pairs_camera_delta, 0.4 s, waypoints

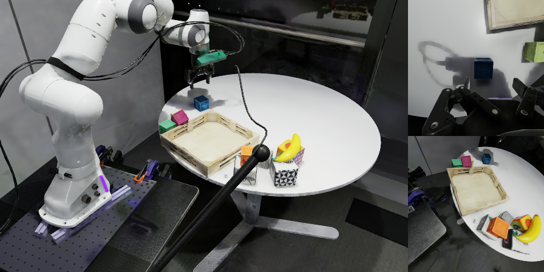R -20 -234 1561, 0 82 57, -82 33 -46, 88. Camera 829, 0 -82 -57

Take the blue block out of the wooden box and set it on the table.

position x=+0 y=+0 z=+2 rotation rx=+0.0 ry=+0.1 rz=-0.1 grip=-1
